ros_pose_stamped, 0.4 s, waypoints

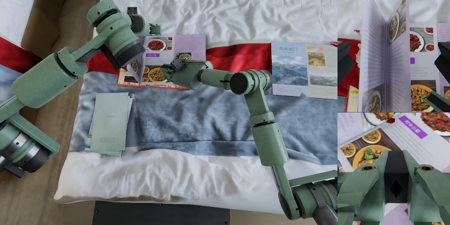R 667 4 43, 44 63 -64, 82 -58 -1, 0. L 739 86 151, 53 1 -85, 3 -100 0, 75. Camera 302 -70 734, 27 7 -96, 7 -100 -6
right_pose: {position: {x: 0.6667, y: 0.0044, z: 0.0429}, orientation: {x: -0.805, y: -0.415, z: -0.373, w: 0.199}}
right_gripper: {position: 0.0000}
left_pose: {position: {x: 0.7391, y: 0.0863, z: 0.1507}, orientation: {x: -0.962, y: -0.013, z: -0.274, w: 0.004}}
left_gripper: {position: 0.0748}

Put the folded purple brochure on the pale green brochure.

right_pose: {position: {x: 0.6655, y: 0.0034, z: 0.0388}, orientation: {x: -0.807, y: -0.414, z: -0.372, w: 0.197}}
left_pose: {position: {x: 0.7386, y: 0.0916, z: 0.1353}, orientation: {x: -0.962, y: -0.015, z: -0.274, w: 0.006}}
left_gripper: {position: 0.0754}
